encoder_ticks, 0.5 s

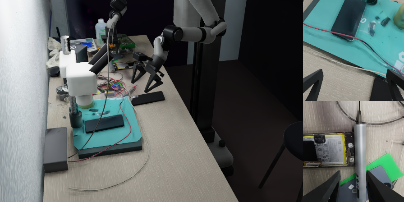R joints -35 32 -72 -102 -6 57 -42, 406 -38 75, 0 14 -99, 100 -4 0, 36. L joints 39 13 39 -141 21 61 -7, 370 418 131, 66 26 -71, 37 -93 0, 89. Torso joints 704. Base. Camera 643 1610 830, -22 -82 -53, -97 26 0
1644,2408,1232,883,1980,2695,1570,36,2492,2194,2496,444,2291,2740,1971,89,704,0,0,2048

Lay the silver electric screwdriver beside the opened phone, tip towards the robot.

1614,2426,1222,912,1961,2644,1535,37,2492,2194,2496,444,2291,2740,1971,89,704,0,0,2048
